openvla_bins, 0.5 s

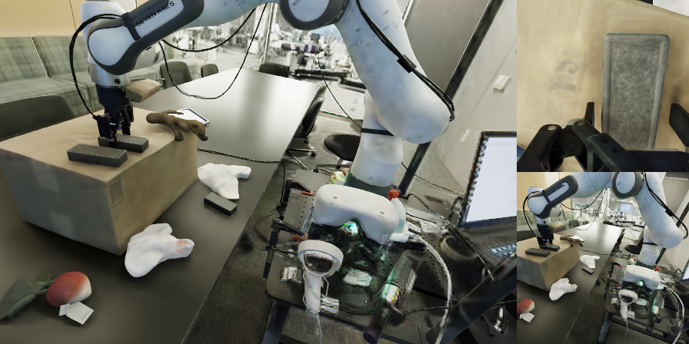R -406 -90 737, -14 85 51, -3 51 -86, 74. Camera 644, 14 -84 -52

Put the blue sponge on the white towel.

123 85 120 131 157 168 212
